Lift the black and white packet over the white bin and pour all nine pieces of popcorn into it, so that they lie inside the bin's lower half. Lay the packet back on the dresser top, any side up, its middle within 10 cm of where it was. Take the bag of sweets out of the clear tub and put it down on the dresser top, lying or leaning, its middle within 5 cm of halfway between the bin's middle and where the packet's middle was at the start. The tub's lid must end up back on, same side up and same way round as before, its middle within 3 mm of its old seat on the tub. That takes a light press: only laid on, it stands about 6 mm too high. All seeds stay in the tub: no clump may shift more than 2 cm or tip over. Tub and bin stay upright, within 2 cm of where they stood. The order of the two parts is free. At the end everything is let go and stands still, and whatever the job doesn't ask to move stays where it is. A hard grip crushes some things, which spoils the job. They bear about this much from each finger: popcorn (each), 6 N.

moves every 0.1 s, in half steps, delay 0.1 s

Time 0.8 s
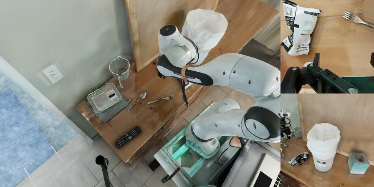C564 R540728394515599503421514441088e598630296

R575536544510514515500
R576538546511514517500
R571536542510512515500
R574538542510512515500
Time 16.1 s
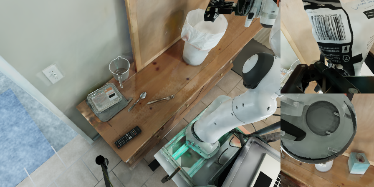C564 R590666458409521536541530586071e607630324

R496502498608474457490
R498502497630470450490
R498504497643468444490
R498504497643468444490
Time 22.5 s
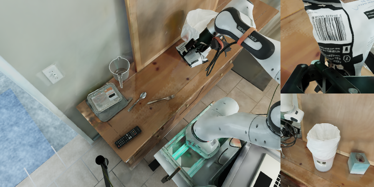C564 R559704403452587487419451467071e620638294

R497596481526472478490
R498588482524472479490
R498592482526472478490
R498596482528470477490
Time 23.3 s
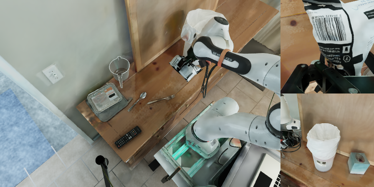C564 R557729401473596497423477441071e618637294

R504596488522472478490
R505600489522472478490
R506598491521474477490
R506602491517478482490
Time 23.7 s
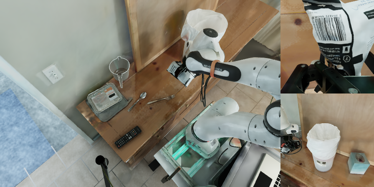C564 R555742400482598504428490432071e615635296

R506596491513482484490
R509588492509484489490
R511566495508486490490
R512556497504490492490
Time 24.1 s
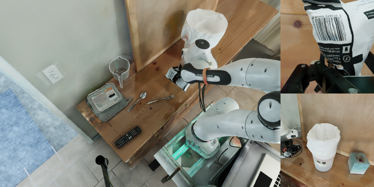C564 R555754399487599507431496428071e610632301

R512548497506492494490
R512544497504492495490
R513540494502492496490
R513536494503492498490
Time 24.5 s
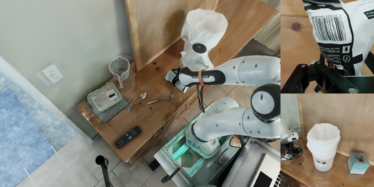C564 R555759400489599508431498428071e607630306

R511532495503492498490
R510530493503492498490
R509530492502492499490
R509528492502492499490
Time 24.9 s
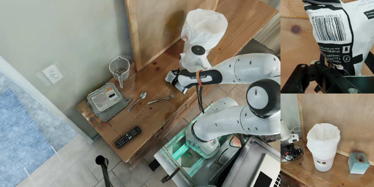C564 R555763400489599508431499427071e604629309

R506522491503492501490
R504516492503492501490
R503510491503492501490
R502508489503494501490
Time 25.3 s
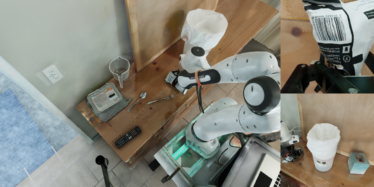C564 R556765400490599508431499427071e603629311

R502506489503494501490
R502506489503494501490
R503506491501494502490
R504504495
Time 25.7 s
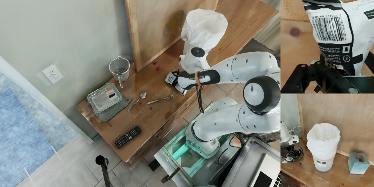C564 R556765399489599508433499426071e603629311

R505500497
R504498499
hold
hold
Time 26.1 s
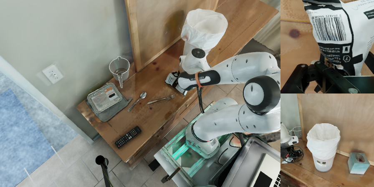C564 R556766399489599509434499425071e603629311

R497496499
R497496499
hold
hold
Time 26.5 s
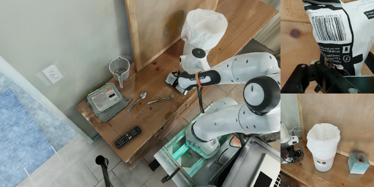C564 R556765399489599509434499425071e603629311

hold
hold
hold
R499502498499500498517
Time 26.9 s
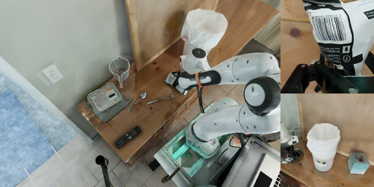C564 R556765399489599509434499425071e603629310

R500500500499500498517
R500500500499500498517
R500500500499500498510
hold
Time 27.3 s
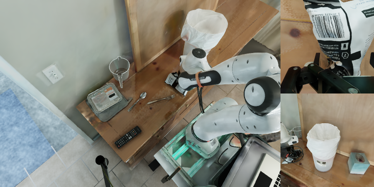C564 R556765399489599509434499425088e603629310

hold
hold
hold
hold
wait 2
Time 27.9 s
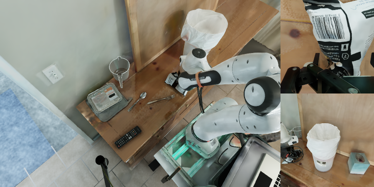C564 R556765399489599509434499425088e603629310

hold
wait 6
R500454500
R500406500
R484366501504498499500
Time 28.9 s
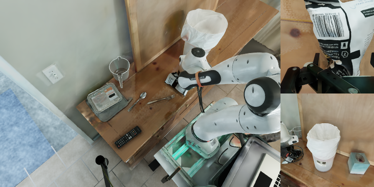C564 R556762399491599507434499425088e605630307

R471342500510494501500
R445376493515488497494
R427418488517484493494
R412458486518480491500
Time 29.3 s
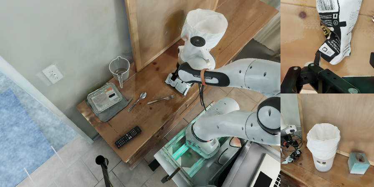C564 R550742400492599513438505422081e610633297

R428484490512484492500
R425494495512482489500
R420496503514480488500
R406496507516478487500
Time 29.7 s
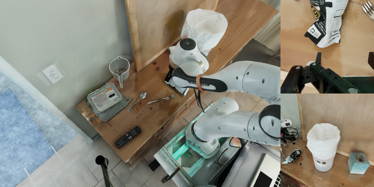C564 R539739397496598518445513417081e609633296

R419500508513482491500
R416502510515482490491
R410502512515480490491
R400500511518478491494
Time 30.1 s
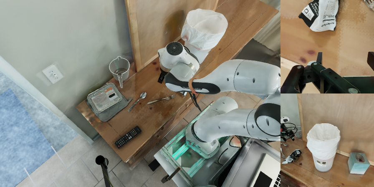C564 R528738397501597525454523414072e604631300

R413502510514482493500
R410504509514480493500
R407504509515478490500
R396502506517476489500
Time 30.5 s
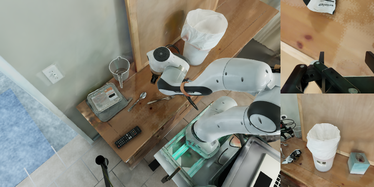C564 R516737397504594533464532412073e598628304

R412504505513482494500
R408506499514480493490
R407506494517476493490
R397504486520472494493
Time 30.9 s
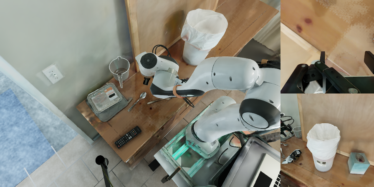C564 R505736396505591541475541412062e591627307

R418506489514478496500
R419508479515476497500
R417508473518474498500
R416508467519472499500
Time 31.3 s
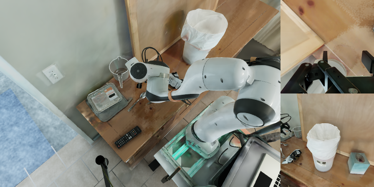C564 R494735393504586550487550415063e586627309

R413510452520468501490
R415512444520466501490
R425512444518468502493
R430514434519468504500
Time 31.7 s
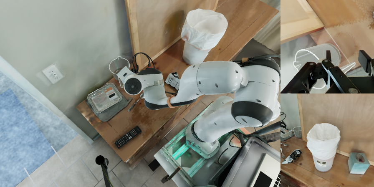C564 R483735386497580561500561420053e583627309

R433514427521466506500
R441516429518468505500
R446520423518466505490
R452524417518466505490
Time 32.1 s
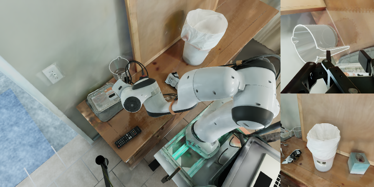C564 R473734376486571569510570430050e581627308

R459524419517468503493
R460526414517466503491
R461526416517468503490
R465524422516470502492
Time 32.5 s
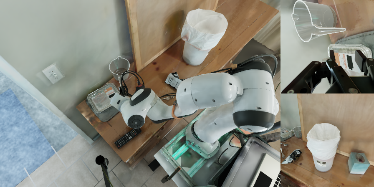C564 R466734365472562573518578441033e580627306

R480524444510478501500
R483522453509482499500
R486522461509484499500
R489522462508484497500
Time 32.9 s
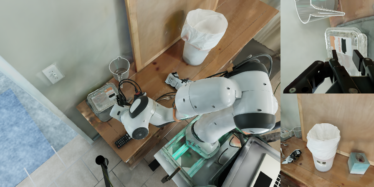C564 R461735357464556574522583448033e579627306

R490524463508486497500
R491522468505488497500
R491522472503490498500
R492522474503490498500
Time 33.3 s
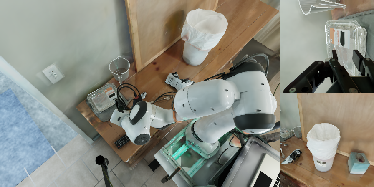C564 R459735353460553575525585453033e578627306

R492520477503490498500
R491522475503490498500
R493520478502492496500
R496522483499494496500
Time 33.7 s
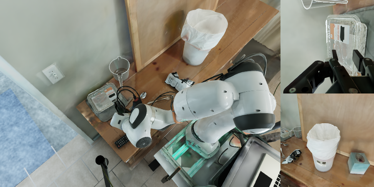C564 R458735351457550575525587457033e577627306

R499520488498496497500
R502520492
R502520492
R502520492
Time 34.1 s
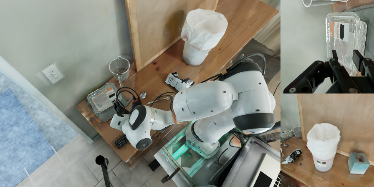C564 R458736350456550575526587457033e576627306

R503518493
R502514496
R502508499
R503504501
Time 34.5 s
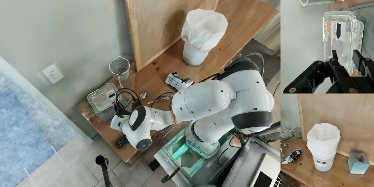C564 R458738349456551574527586457033e575627307

hold
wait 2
R500516507512500507500
R496536512524498515500
R497556517535500520500
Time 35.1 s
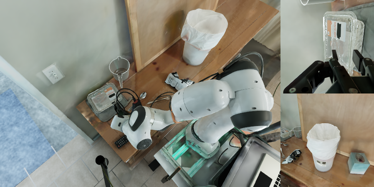C564 R457738351454546576525589462033e571628309

R493570512536500522500
R492560503524500515500
R486556504519500511500
R484544508518502512500
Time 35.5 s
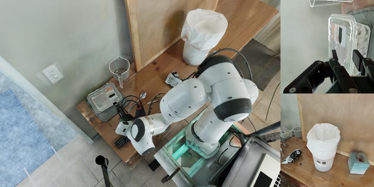C564 R458747353450528582516596477033e559630317

R483534511518502512500
R486530507513502508500
R486526512508502504500
R485516517
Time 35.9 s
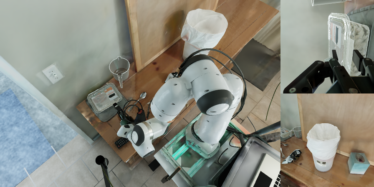C564 R456751354448519583511598485033e549634323

R484508520
R486504522
R487504520
R489504519
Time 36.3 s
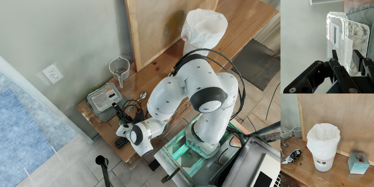C564 R454752356448518583510598485033e546636325

R494504516
R496504512
R498502508
R500500507
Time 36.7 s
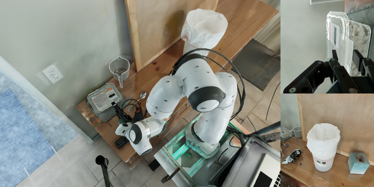C564 R453752357448518583510598485033e545637326

R500500507
R500500507
R500500507
R500500507
R501502504
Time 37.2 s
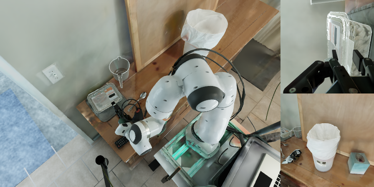C564 R453752358448517584510598486033e545637326

R502502503
hold
hold
hold
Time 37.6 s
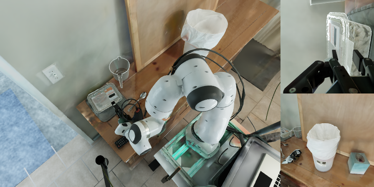C564 R453753358449518584510598486033e544637326

hold
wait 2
R502498499502500499467
R502498499502500499467
R502498499502500499470
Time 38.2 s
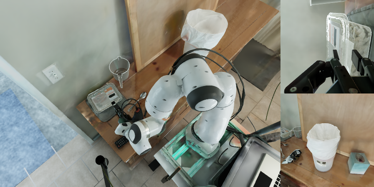C564 R453753358449517584510598486020e544637326

R502498499500500500480
R501498497500500500490
hold
hold
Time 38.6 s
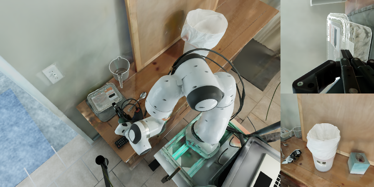C564 R453753358449517584511598486003e544637326

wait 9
R498492501
R499486503
R499478503
R498472504
R499466506
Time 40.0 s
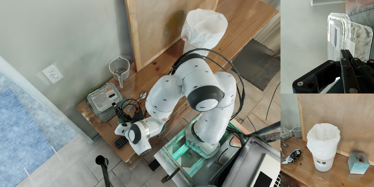C564 R453751358449517584511599487003e545637326

R499464506
R499462506
R502462506
R503452505
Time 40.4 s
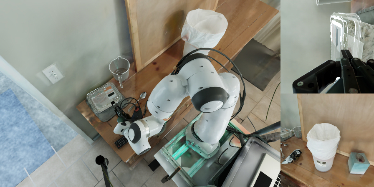C564 R452747359449516585510599487002e549635324

R505440504
R507452503
R509464503
R511482502
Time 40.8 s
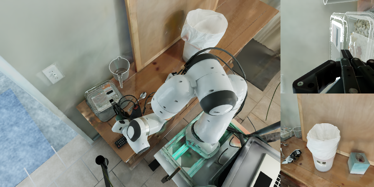C564 R451740359449517585510599487002e553632321

R512496504
R511500502
R509502503
R507498503
